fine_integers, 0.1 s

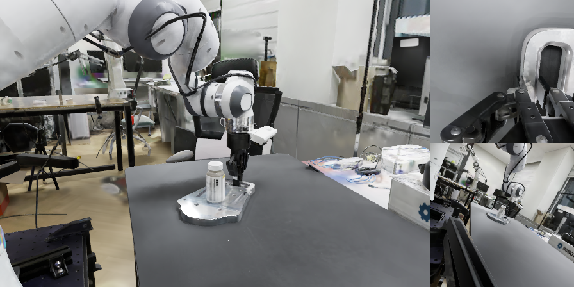R 640 355 22, 1 0 -100, -75 -66 -1, 18. Camera 180 -559 417, 37 89 -25, 92 -39 0
63958,35526,2212,-28579,12956,-87,1805

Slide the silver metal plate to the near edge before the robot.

63271,31400,4432,-28106,14068,40,21
